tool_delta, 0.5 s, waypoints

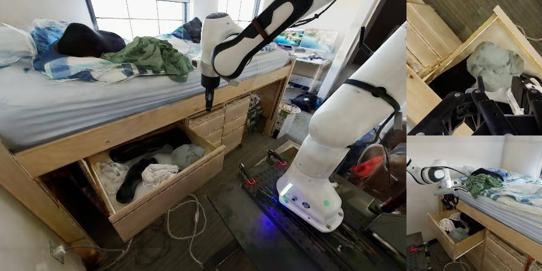R 39 333 678, 1 97 24, -3 24 -97, 39. Camera 171, 3 59 80, 100 -5 0

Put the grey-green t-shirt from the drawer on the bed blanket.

R474504586497482426499
